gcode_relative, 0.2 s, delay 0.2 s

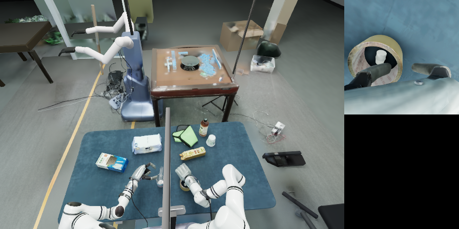R 369 -108 54, 0 0 -100, 87 50 0, 34, tips -3 98 124, -12 130 143, -19 82 91, -37 86 78, -52 84 64. L 370 77 167, 4 -90 -42, 98 12 -18, 53, tips -33 86 128, -32 130 157, -7 82 92, 3 93 75, 22 92 73. Camera -80 -18 1246, 66 -4 -75, -9 -100 -2

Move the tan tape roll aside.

T1 G91 G1 X0.2 Y0.3 Z-4.8 A0.0 B0.0 C0.0 S31.4
T2 G91 G1 X0.0 Y0.0 Z0.0 A0.0 B0.0 C0.0 S50.0
